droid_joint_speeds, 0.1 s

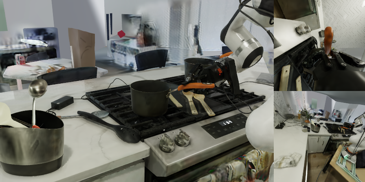R joints -76 5 -2 -126 58 77 -42, 313 -318 165, 70 67 -27, 29 8 95, 22. Camera 211 624 459, 29 -90 -32, -95 -31 0

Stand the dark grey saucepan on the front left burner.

[0.00, -0.01, 0.00, -0.01, 0.00, 0.01, 0.01, 0.94]
